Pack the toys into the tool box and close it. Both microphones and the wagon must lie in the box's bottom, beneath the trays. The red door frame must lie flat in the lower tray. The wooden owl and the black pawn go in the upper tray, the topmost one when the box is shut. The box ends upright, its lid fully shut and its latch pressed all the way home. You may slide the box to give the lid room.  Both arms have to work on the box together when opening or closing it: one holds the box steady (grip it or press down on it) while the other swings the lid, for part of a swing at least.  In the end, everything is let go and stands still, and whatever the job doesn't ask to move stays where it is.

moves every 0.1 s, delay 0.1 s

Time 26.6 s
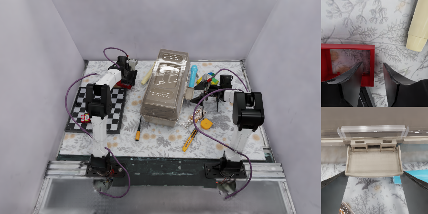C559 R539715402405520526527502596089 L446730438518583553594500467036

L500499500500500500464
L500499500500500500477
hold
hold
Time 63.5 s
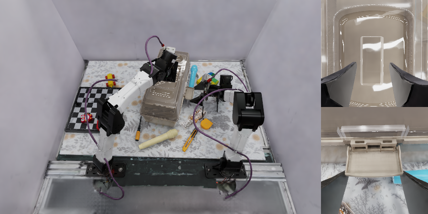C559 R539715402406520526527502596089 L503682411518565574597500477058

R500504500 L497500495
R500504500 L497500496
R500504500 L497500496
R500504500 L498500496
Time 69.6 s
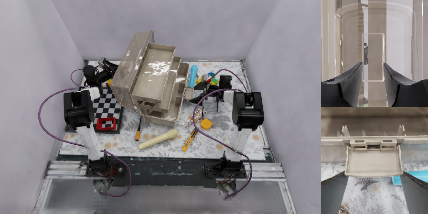C559 R539715403406520526527500596089 L449681423581498558496400501037

R502502499 L501501501
R502502499
R502502499
R502502499
R502502499
R502502499
R502502499 L499501501
R502502499
R502502499
R502502499
R502502499
R502502499
R502502499
R502502499
R502502499 L501500499
R502502499 L502500498501501500490
R502502499 L501500498500501500522
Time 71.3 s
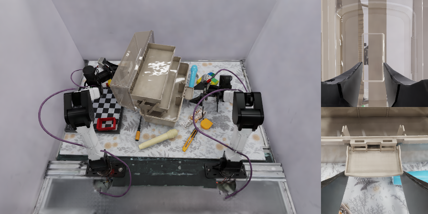C559 R539715403406520526527500596089 L449681423581498558496400501037

R502502499 L500499498500501500522
R502502499 L500499498500501500521
R502502499 L503497495502504501500
R502502499 L504495493503505501500
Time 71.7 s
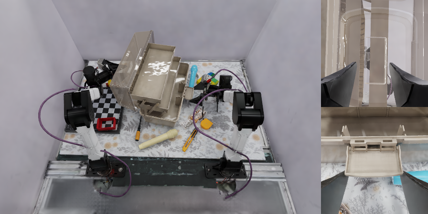C559 R539715403406520526527500596089 L448682424579499562495400504058

R502502499 L504495492504506501500
R502501499 L503495493504505501500
R502502499 L489495497504504501500
R502502499 L475495503503503500500
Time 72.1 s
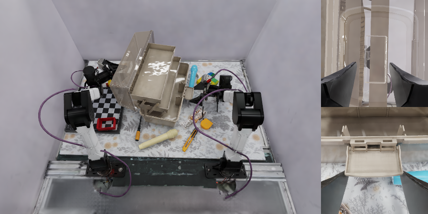C559 R539715403406520526527500596089 L449682423580499559496400504058

R502502499 L467480499504502506500
R502501499 L462464495505501512500
R502502499 L468446483505502519500
R502502499 L476428472507503525500
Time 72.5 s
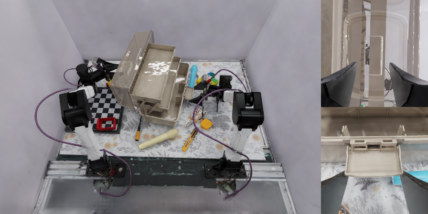C559 R539715403406520526527500596089 L438678424580504560502400503058

R502501499 L483423463507504528500
R501502499 L487431458504504529500
R502502499 L494448455500503530496
R502502499 L500454450498502531500
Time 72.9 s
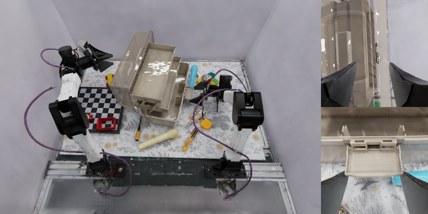C559 R539715403406520526527500596089 L433655419580514559524403490058

R502502499 L514458445499501533495
R502502499 L526463442500501534500
R502502499 L536479444499501531500
R502502499 L543493449498501527500
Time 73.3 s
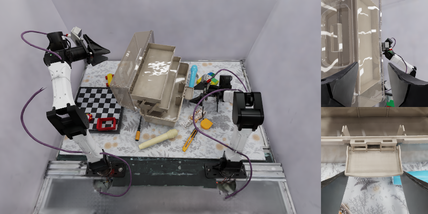C559 R539715403406520526527500596089 L438640407573532560550415485053

R502502499 L538501459498499523500
R502502499 L533502469501497521500
R502501499 L531500474502497520500
R502502499 L532499475504496520500
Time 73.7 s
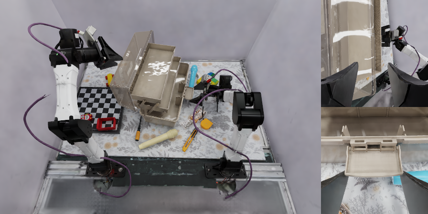C559 R539715403406520526527500596089 L452639396567546558565426483053

R501502499 L522500481503496516500
R502502499 L521499483504495516500
R502502499 L521498483504495516500
R502501499 L527497481504495517500
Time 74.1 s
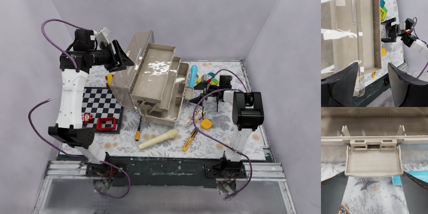C559 R539715403406520526527500596089 L463640390560554559575437480053

R502501499 L521494484504496513500
R502501499 L518493485505494513495
R502502499 L518498487505493515495
R502501499 L522501486505493516500
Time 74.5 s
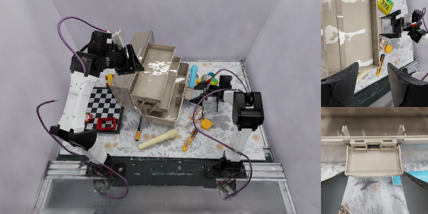C559 R539715403406520526527500596089 L473641384553560560583449478049

R502502499 L529507485505495518500
R502502499 L525516492504494520500
R502501499 L519522498503492520500
R502501499 L517528502503492520500
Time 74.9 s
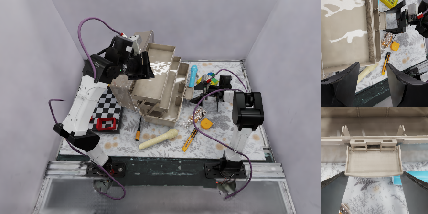C559 R539715403406520526527500596089 L486644376545566560589464472049

R502502499 L514531503503492519500
R502502499 L512531504504493518500
R502501499 L507527505503493515500
R502501499 L507525508502494513500
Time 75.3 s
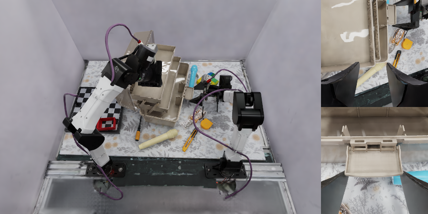C559 R539715403406520526527500596089 L492653374533572562594480472049

R502501499 L506520509503494511500
R502502499 L506519507503495510500
R501502499 L507518505503495510500
R502501499 L505516505503496508500
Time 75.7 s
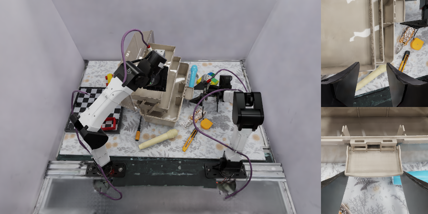C559 R539715403406520526527500596089 L494659374526574563596489473049

R502501499 L504513507503495507500
R502502499 L502512507502496506500
R501502499 L503510507503496505500
R502501499 L504510506502496505500
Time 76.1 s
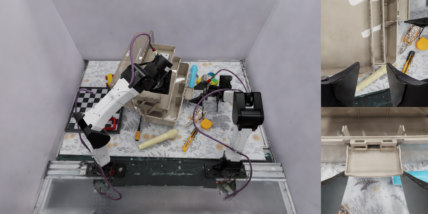C559 R539715403406520526527500596089 L496662374521575563596494474049

R502502499 L504510505503496505500
R502502499 L503508505502497505500
R502501499 L501505506502497504500
R502501499 L499503506502497503500
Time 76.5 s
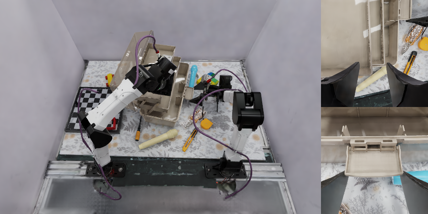C559 R539715403406520526527500596089 L497664374519575563597497474049

R502501499 L498501505503497502500
R502502499 L497499505503497502500
R502502499 L497499505503497502500
R501501499 L498499504502497501500
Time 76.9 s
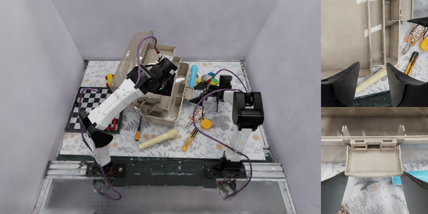C559 R539715403406520526527500596089 L497665375518575564597499475049

R502501499 L499499503
R502502499
R502501499
R502501499
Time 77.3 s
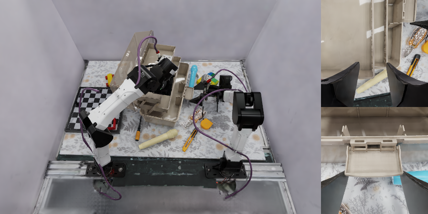C559 R539715403406520526527500596089 L497665376516574565597500477049

R502502499
R502501499 L501498499
R502501499 L501498499
R502502499 L501498499
R502502499 L501498500
R502501499 L500498500
R502501499
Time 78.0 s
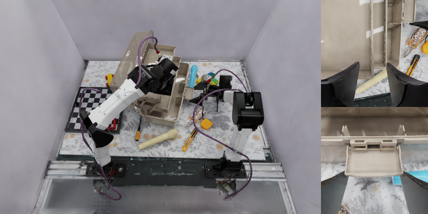C559 R539715403406520526527500596089 L497665376516574565597499477049

R502501499
R502502499
R502501499 L500511500
R502501499 L500522500
R501501499 L500533500
R502501499 L499532499
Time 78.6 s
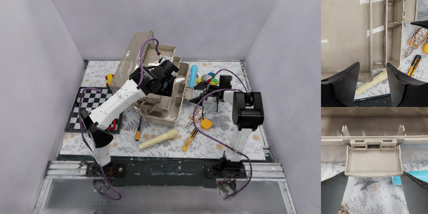C559 R539715403406520526527500596089 L497672376513577563597502477049

R502501499 L500513500503500496500
R502502499 L501497501505500494500
R502501499 L502488501505500494463
R502501499 L499490500504500496463
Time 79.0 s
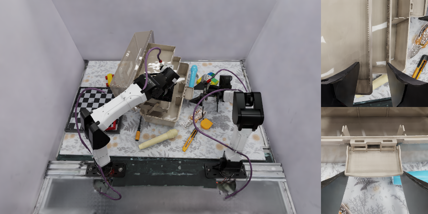C559 R539715403406520526527500596089 L498677376514576564597501477038

R502501499 L497493498502500497474
R502501499 L497495497
R502502499 L497495497
R502502499 L498496498
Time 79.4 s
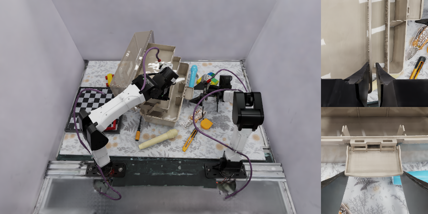C559 R539715403406520526527500596089 L497676376516574565597500477012

R502501499
R502501499 L493499501
R502501499 L486496503
R502501499 L477493505
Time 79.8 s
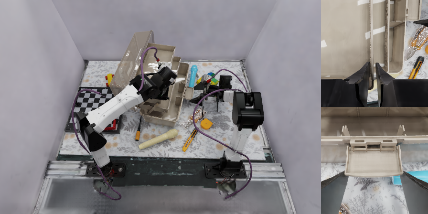C559 R539715403406520526527500596089 L497675375516574566597499477012

R502501499 L470490506
R502502499 L464491507
R502501499 L460493508500501503500
R502501499 L461496508500502504500
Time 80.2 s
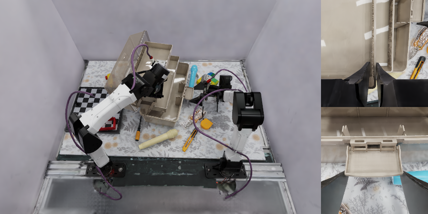C559 R539715403406520526527500596089 L488671378517573566598496479012

R502501499 L464500507499503504500
R502501499 L469504507499504503500
R502501499 L472505507499504502500
R502502499 L480506505499506500500
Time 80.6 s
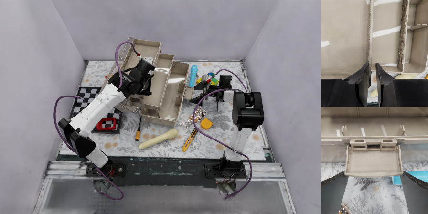C559 R539715403406520526527500596089 L474671381510573567599502483012

R502501499 L486505504499507498500
R502501499 L498503502499508497500
R502501499 L502501501499508495500
R502501499 L504500501499508495500
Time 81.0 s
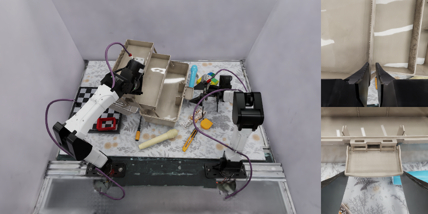C559 R539715403406520526527500596089 L466674383507574567598505484012

R502501499 L504500501499507494500
R502501499 L507499500500507494500
R502501499 L508499500500507494500
R501501499 L509498500500507494500
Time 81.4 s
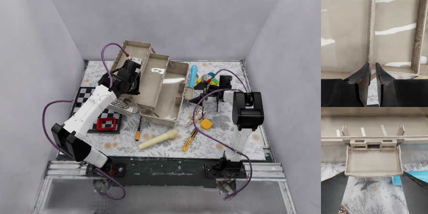C559 R539715403406520526527500596089 L462675383507574567598506483012

R501501499 L508498501500507494500
R501501499 L506499501500506494500
R502501499 L507498501500506494500
R501501499 L510497500500506494500
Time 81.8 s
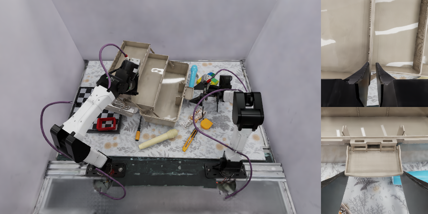C559 R539715403406520526527500596089 L460676384507575566598506483012

R501501499 L514495500500507494500
R501501499 L515495500500507494500
R501501499 L515495500500507494500
R501501499 L515495500500506493500
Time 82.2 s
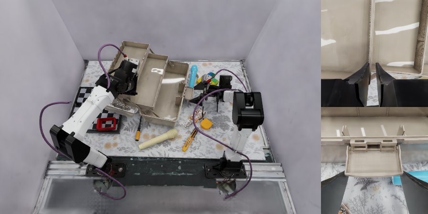C559 R539715403406520526527500596089 L460676384507575566598506482012

R501501499 L514495500501506493500
R501501499 L514495500501505494500
R501501499 L514495500501504494500
L513495500501504494500
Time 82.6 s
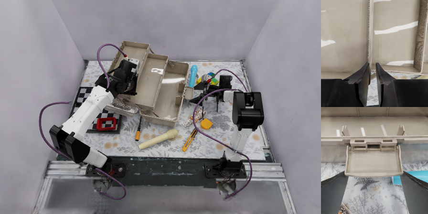C559 R539715403406520526527500596089 L460676384510575565598505480013

L512496500501503495500
L511496500501503495500
L510496500501502496500
L510496500501502496500
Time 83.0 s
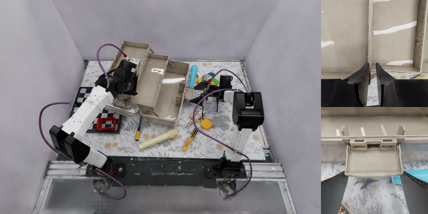C559 R539715403406520526527500596089 L461676384511575565598504480013

R498500497498499501509 L510496500501502496500
R496499495496498502500 L510496500501502496500
R496498495496498502514 L510496500501502496500
R493495489490497506500 L505497501
R489493482485495510500 L499499503
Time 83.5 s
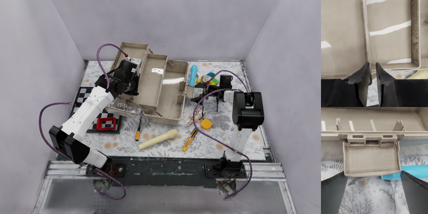C559 R542718408410526535532483593091 L465675382518574564597498475013

R486492475481493514500 L494499504501497502500
R483492471478491515500 L492500504501496503500
R482492469477491516500 L490502503500496504500
R482493468476491516500 L490503501499497504500
